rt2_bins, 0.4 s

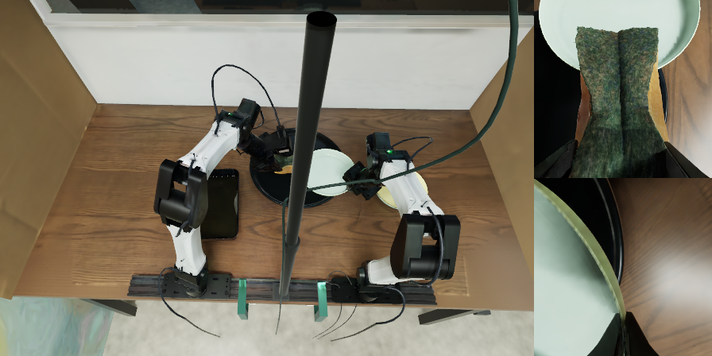R 287 -212 133, 23 23 -95, -68 -65 -32, 3. L 342 14 187, 1 -67 -74, -100 -3 1, 49. Camera -196 32 959, 53 2 -85, 3 -100 0

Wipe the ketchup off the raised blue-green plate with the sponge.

0 127 89 124 127 127 116 255 113 161 118 129 128 184 136
